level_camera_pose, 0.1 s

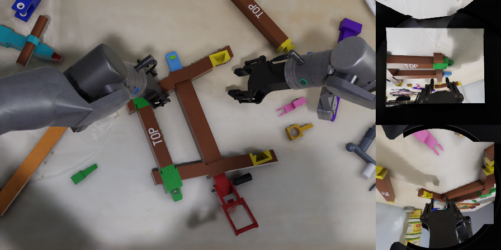R 245 781 281, -48 87 15, -30 0 -95, 39. L 87 780 266, 42 87 27, -53 -1 85, 40. Camera 848, 18 96 23, 98 -18 0
R561695320452587515470500405039 L522695316542587527447499585040

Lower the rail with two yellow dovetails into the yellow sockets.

R565695329454587520460500408040
